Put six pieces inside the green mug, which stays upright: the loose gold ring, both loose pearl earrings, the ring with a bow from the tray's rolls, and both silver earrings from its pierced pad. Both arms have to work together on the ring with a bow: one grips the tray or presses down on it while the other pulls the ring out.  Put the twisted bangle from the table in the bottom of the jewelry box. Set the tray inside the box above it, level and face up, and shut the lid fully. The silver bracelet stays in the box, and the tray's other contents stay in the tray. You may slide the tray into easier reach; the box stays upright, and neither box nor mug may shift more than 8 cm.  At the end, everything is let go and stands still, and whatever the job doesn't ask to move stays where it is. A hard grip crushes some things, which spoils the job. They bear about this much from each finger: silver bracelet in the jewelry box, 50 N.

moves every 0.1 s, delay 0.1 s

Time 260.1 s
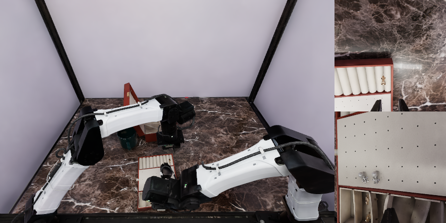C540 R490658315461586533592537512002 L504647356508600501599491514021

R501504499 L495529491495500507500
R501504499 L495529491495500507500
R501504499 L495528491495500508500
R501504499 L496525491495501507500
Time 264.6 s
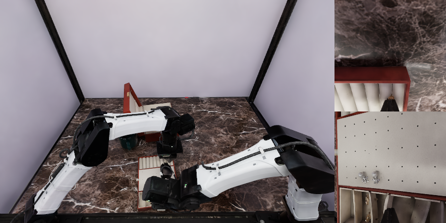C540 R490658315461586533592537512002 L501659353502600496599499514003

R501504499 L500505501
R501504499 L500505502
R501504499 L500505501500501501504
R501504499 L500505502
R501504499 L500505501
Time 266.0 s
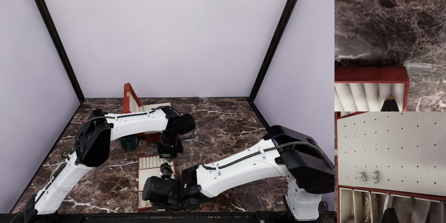C540 R490658315461586533592537512002 L501659353500600495599500513003

R501504499 L499459499
R501504499 L499454497
R501504499 L489453492501500498500
R501504499 L474456486501500500500
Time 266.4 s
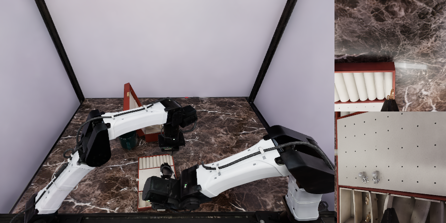C540 R490658315461586533592537512002 L504650356504600499599496514003

R501503499 L468461484501500500500
R501504499499500499514 L467447487505500495500
R501503499499500499514 L471436491509500490500
R501503499499500499512 L468436491510500489500
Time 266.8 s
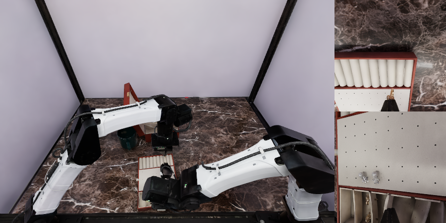C540 R490659315461586533592537512009 L495645352500600498599501514003

R503500499 L476448493509501490500
R503498499 L475453493508501491500
R503497499 L473457493508501492500
R503498499 L467456490508501492500
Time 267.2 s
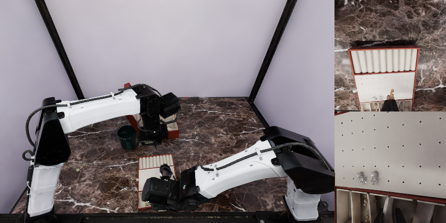C540 R490660315461586533592537512015 L487633351507600505599493513003

R503498499 L472457491508501492500
R503493500 L472454493508501490500
R503488500 L470456494508501490500
R502483501 L463459493507501490500
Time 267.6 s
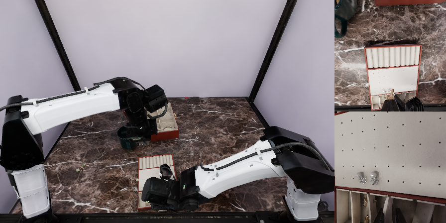C540 R490660315462586532592537512015 L480623349512599511598486513003

R502482502 L469464493506501492500
R502476503 L468467499506501489500
R503472504 L466473504504502488500
R504468504 L458479508502502487500
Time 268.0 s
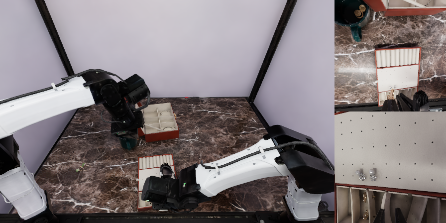C540 R491658314464588531593534512015 L470615350519597517597479513003

R503473504 L469480505501503487500
R509475505 L478486507500505485500
R515477507 L484495511498507484500
R521477509 L481503518496507482500
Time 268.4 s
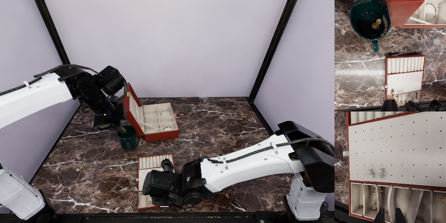C540 R492651315462587532593536511015 L457613356525595518595472516003

R521482508 L485500515497506484500
R532491509 L492501515497508483500
R542500510501499497500 L498505516497509483500
R550503513501499496500 L497512521494509482500
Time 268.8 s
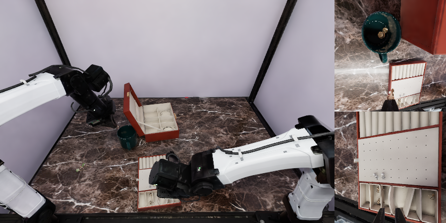C540 R496644318460586532592539511015 L449616364535593514591463518003

R540500512 L497513518495507485500
R536496512 L499513517495507485500
R537498511 L500509518496508484500
R545501512 L498510522495507482500
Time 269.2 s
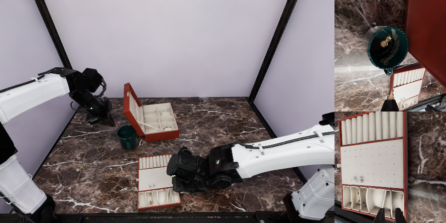C540 R508643322462586532592537510015 L444623372543590507588456520003

R536500511 L498506520496506484500
R536499511 L508505516499506485500
R538500510501497499500 L518503511501506486500
R546503511500497498500 L524507511502506486500
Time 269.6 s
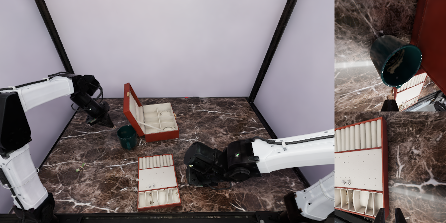C540 R519641326461586533592538509015 L439632379550586499584451523003

R536503508500498498500 L521503509501504488500
R533503507500497498500 L526508504502503489500
R531507504500496497500 L529508499502503491500
R531510504499497496500 L530507495502502492500
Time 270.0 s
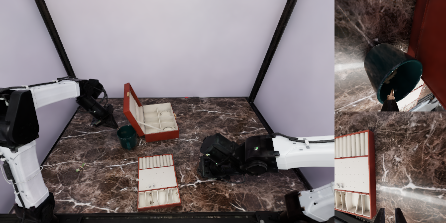C540 R529639330459585534591540509015 L442639383554584498582447521003

R523509501499497496500 L531508493501502492500
R512508498499497496500 L529507494500501493500
R508511495499497496500 L526506495500500493500
R507511496499498497500 L523502495499500493500
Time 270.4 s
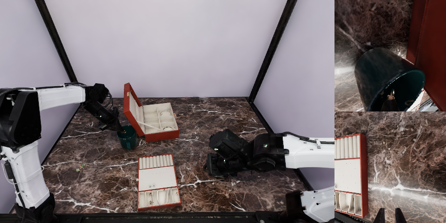C540 R534638332460585533591539510015 L447644383555583499582446519003

R506510497500498497500 L520501493499500493500
R506510497500498497500 L519499493499500494500
R505508498 L519499492499501494500
R502504499 L519500491498501494500
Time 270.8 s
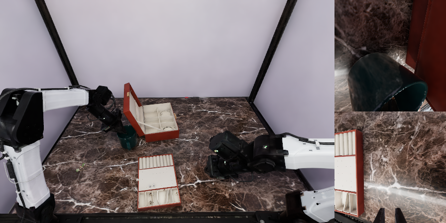C540 R536640331461587532592537511015 L450647383556583500581445519003

L518500491498501494500
L517500491498501495500
L515498491498501495500
L513497491498501495500
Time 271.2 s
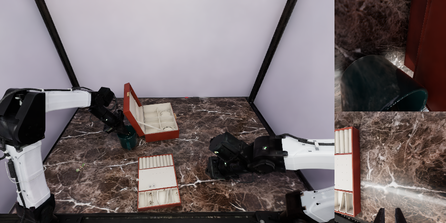C540 R536641331462587532593536512015 L452648383557582500581444518003

L511496491498501495500
L510495491498501495500
L510496490498500496500
L510495490498501496500
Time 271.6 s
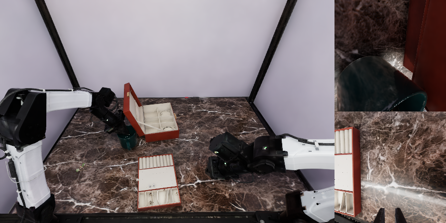C540 R536641331462587532592536512015 L453649383557582500581444518003

L509495491498500496500
L506493494499500497500
L504491498
L503490500
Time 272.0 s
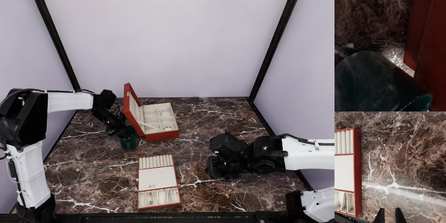C540 R536641331461587532592537512015 L454650381559581497580443520003

L503490501
L502491501
L501492501
L500495501
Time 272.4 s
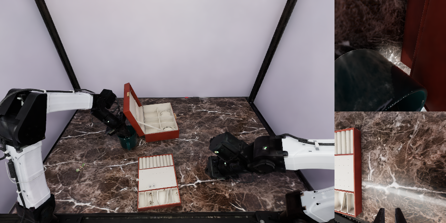C540 R536641331461587532592537512015 L455648381560580498579442520003

L500498501
hold
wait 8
L500501501500500500514
L500501501500500500510
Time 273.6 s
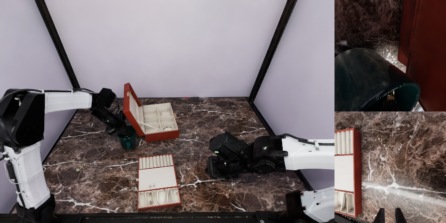C540 R536641331461587532592537512015 L455647381560580498579441519004

L500500501500500500507
hold
L497492501
L494484501
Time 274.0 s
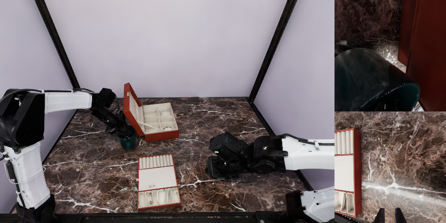C540 R536641331461587532592537512015 L455647381560580498578441519013

L488475500
L481470499
L473461494500502500500
L467454492501503500500
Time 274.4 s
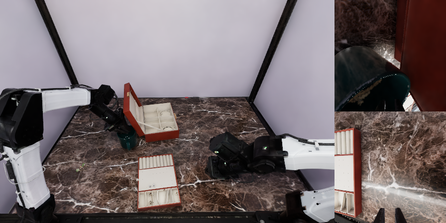C540 R536641331461587532592537512015 L454642382560580498579441519013

L471451479506510501500
L477453466509517501500
L485460455512522502504
L489467452513525502500
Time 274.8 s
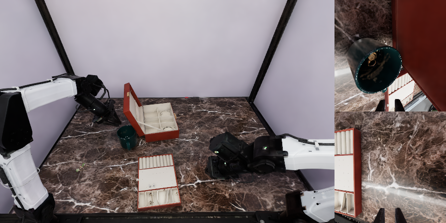C540 R536641331461587532592537512015 L446629379559581500580441509013

L492474452514526503506
L492482451512526504500
L496488451512527505505
L497490452512527506500
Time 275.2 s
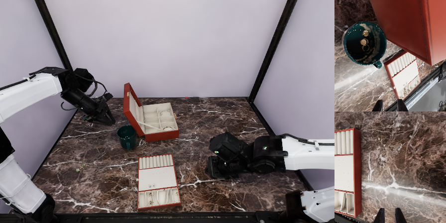C540 R536641331461587532592537512015 L445617368559581501579442481019

L500496453512527508500
L503500454512526510500
L509509456511526512500
L513515458510525514500
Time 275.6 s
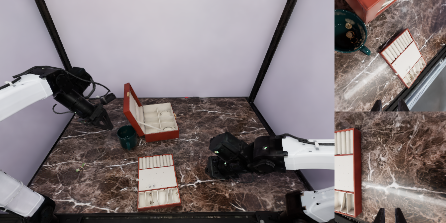C540 R536641331461587532592537512015 L448612355556583498573450453021

L518524465508522516500
L520531472507519517500
L517532481506514515500
L518534488506511515500
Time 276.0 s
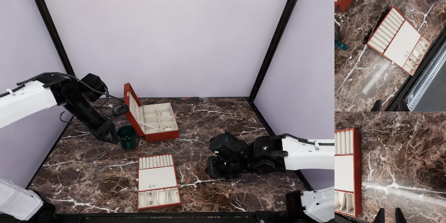C540 R536641331461587532592537512015 L457615342544589492563463432021

L521536492506509515500
L525539492505509516500
L526542491505509517500
L526541492505508517500
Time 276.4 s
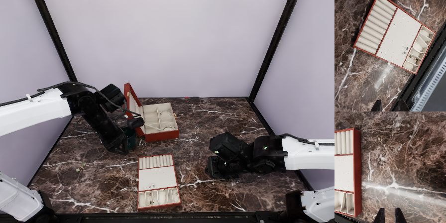C540 R536641331461587532592537512015 L465623336533594491554473420021

L525539493506508516500
L526536493507508515500
L529533494508509514500
L531529495509509513500
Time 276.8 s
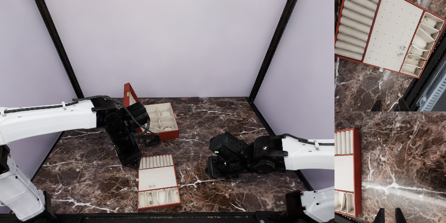C540 R536641331461587532592537512015 L474634330517598489546483413021

L529531496508508512500
L524531497507507511500
L518529499507505510500
L514524501506504509500
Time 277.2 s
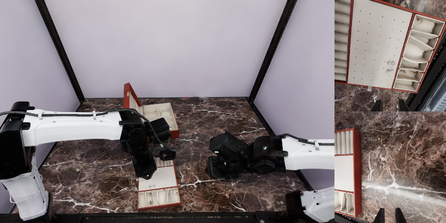C540 R536641331461587532592537512015 L484642325506600492537490407021

L511519503506503507500
L506517505505501505500
L502517506504500504500
L500517506503499503500
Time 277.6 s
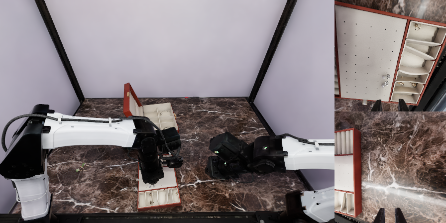C540 R536641331461587532592537512015 L488647324501600495532495406021

L498518505503499504500
L497520504503499505500
L495522503502499505500
L494523502502499506500
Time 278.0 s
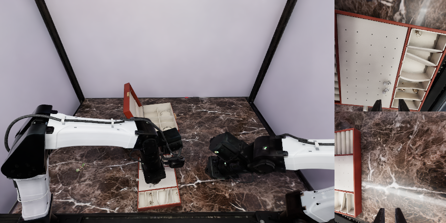C540 R536641331461587532592537512015 L490648325503600496532495405021

L492521502502499506500
L492518502502499506500
L491516502502499506500
L490515503501499506500
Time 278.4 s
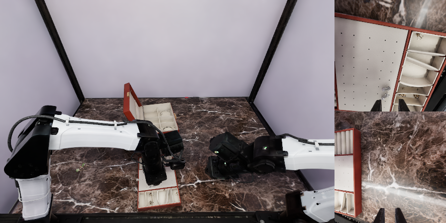C540 R536641331461587532592537512015 L490650325502600496532496405021

L490515503501499506500
L490515502501499506500
L490513502501499505500
L493508502501499503500
